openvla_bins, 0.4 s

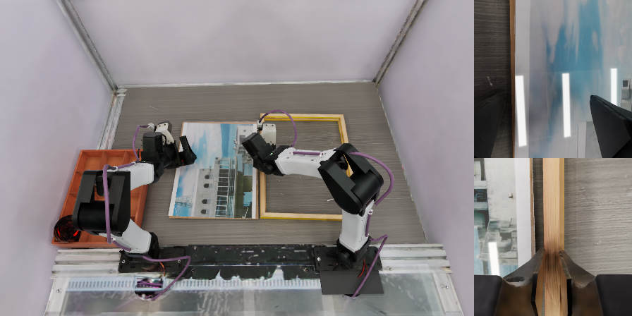R 94 4 1063, 4 -25 97, 100 3 -3, 15. L -200 -2 1067, 28 -29 91, 93 -17 -34, 88. Camera 954, -2 -50 -87

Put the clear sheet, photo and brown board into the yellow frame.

128 128 128 128 128 128 0 138 127 127 129 133 124 254
